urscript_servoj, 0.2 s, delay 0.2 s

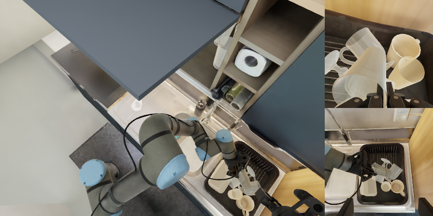R joints -73 -55 -112 -78 84 15, 375 -315 612, 46 2 -89, 0 -100 -1, 88. L joints -111 -134 -99 -27 51 57, 506 -267 179, -12 -66 -74, -97 -6 22, 7. Camera 133 -41 1290, 32 30 -90, 68 -73 0
servoj([-1.2758, -0.9552, -1.9527, -1.3584, 1.4696, 0.2669]) # right
rq_move(0) # right
servoj([-1.9440, -2.3389, -1.7289, -0.4768, 0.8831, 0.9891]) # left
rq_move(234) # left

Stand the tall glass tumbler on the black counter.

servoj([-1.9440, -2.2860, -1.7280, -0.5278, 0.8800, 0.9889]) # left
rq_move(255) # left
